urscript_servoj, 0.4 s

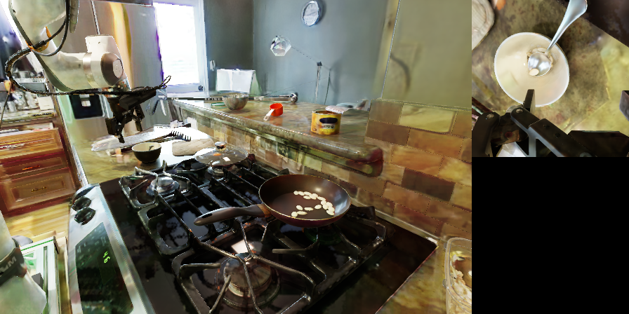R joints -6 7 57 -133 -14 150 -59, 366 445 127, 15 17 -97, -85 -48 -22, 88. Camera 176 -518 395, 52 77 -37, 82 -57 -2
servoj([-0.1098, 0.1308, 0.9892, -2.3139, -0.2486, 2.6243, -1.0372])
rq_move(2)

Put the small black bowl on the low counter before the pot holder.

halt
